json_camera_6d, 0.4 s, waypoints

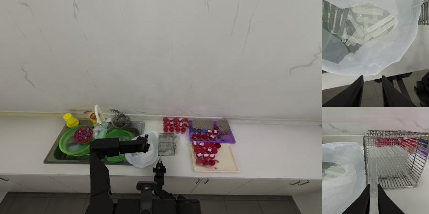R -7 445 1140, 6 -66 75, 100 7 -2, 10. L -144 365 1125, -3 69 72, 96 21 -16, 27. Camera 1234, 3 -68 -73
{"right": {"position": [-0.007, 0.445, 1.140], "rotation": [0.038, -0.752, -0.659, 0.998, 0.065, -0.018], "gripper": 0.010}, "left": {"position": [-0.144, 0.365, 1.125], "rotation": [0.263, -0.694, 0.670, 0.964, 0.211, -0.160], "gripper": 0.027}}

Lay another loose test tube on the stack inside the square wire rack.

{"right": {"position": [0.026, 0.431, 1.143], "rotation": [0.038, -0.734, -0.678, 0.999, 0.009, 0.046], "gripper": 0.006}, "left": {"position": [-0.163, 0.366, 1.124], "rotation": [0.257, -0.695, 0.672, 0.966, 0.213, -0.150], "gripper": 0.028}}
